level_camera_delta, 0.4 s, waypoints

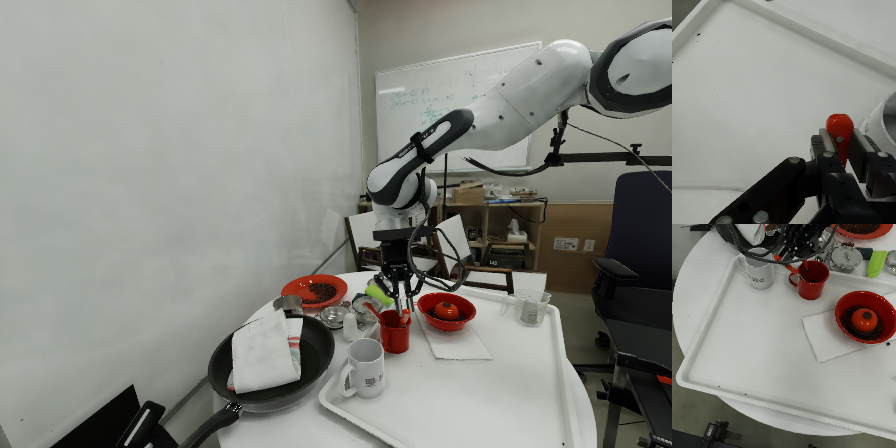R 136 357 548, 1 78 -63, -100 5 5, 17. Camera 528, -2 25 97, 100 7 0

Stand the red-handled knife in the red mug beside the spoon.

R497505501501498504519
